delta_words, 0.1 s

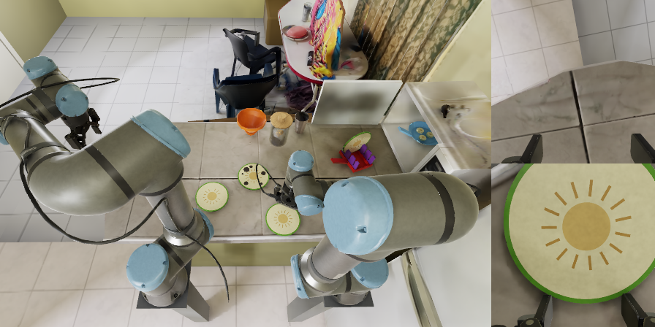R 189 988 490, 0 100 0, -92 0 40, 66. L -540 755 616, 0 100 0, 16 0 99, 79. Camera 997, 1 82 57, 100 -1 0

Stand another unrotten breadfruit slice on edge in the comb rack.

R left 6 near 15 tipaway 0 close 1 L right 0 open 1
